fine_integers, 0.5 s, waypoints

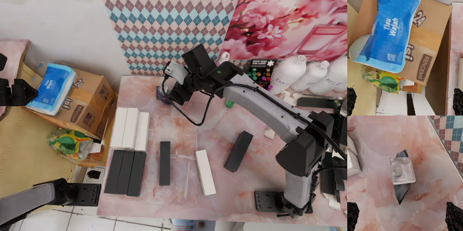R 393 14 147, 26 57 -78, 91 -41 0, 84. L 278 453 300, 46 1 -89, 3 -100 0, 94. Camera 59 -1 725, 36 2 -93, 3 -100 -1
39259,1423,14734,-22378,-14512,-7862,8407,27778,45299,30028,-30483,-467,-7348,9400

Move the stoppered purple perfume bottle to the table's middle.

39477,2134,15210,-22011,-14551,-8094,8270,27777,45298,30030,-30483,-467,-7348,9400
